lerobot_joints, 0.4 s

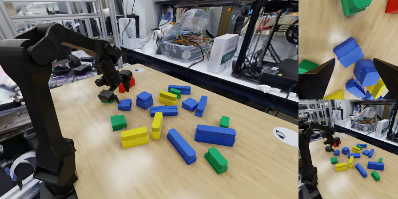R joints 42 102 77 -51 9 -77, 301 233 69, 28 5 -96, 85 46 27, 78. Camera 110 -314 414, 44 71 -55, 84 -55 -4
{"j1.pos": 41.9, "j2.pos": 101.7, "j3.pos": 77.1, "j4.pos": -51.2, "j5.pos": 8.7, "j6.pos": -76.8, "grip.pos": 91}

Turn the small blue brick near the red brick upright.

{"j1.pos": 47.2, "j2.pos": 110.3, "j3.pos": 86.0, "j4.pos": -61.8, "j5.pos": 20.3, "j6.pos": -98.9, "grip.pos": 95}
